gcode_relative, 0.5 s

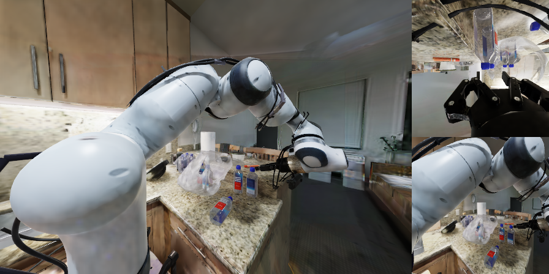R 674 -115 196, 26 90 -34, -96 29 3, 61. Camera -61 -263 422, 80 59 -6, 60 -80 -1

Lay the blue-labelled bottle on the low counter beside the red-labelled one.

G91 G1 X0.4 Y-0.1 Z0.4 A0.0 B0.1 C-0.1 S60.9
